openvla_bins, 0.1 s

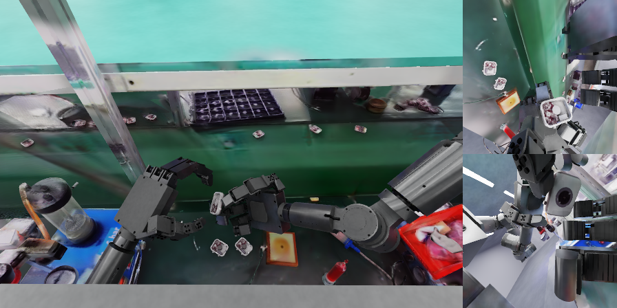R -25 127 521, -89 -4 -45, 39 -57 -72, 30, tips -58 -66 136, -69 -116 136, -34 -106 113, -6 -90 64. L -75 108 506, 69 40 60, 4 -85 52, 74, tips -58 70 137, -72 152 129, -50 178 130, -11 105 32. Base. Camera 755, 0 -66 -75

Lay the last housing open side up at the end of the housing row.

128 128 128 128 128 128 57 128 128 128 128 128 128 128 128 128 128 128 128 129 128 128 128 128 128 151 128 128 128 128 128 128 128 128 128 128 128 128 128 128 128
